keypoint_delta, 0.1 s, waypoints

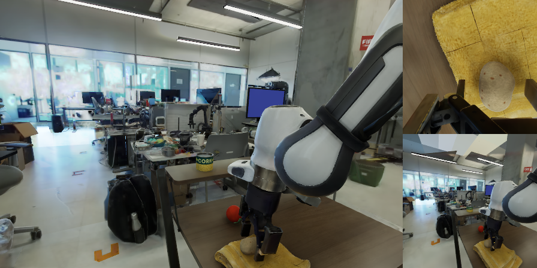R 134 356 424, -11 99 3, 20 5 -98, 73. Camera 395, 1 18 98, 100 -3 0

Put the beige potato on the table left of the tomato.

R498499502501501463486499542
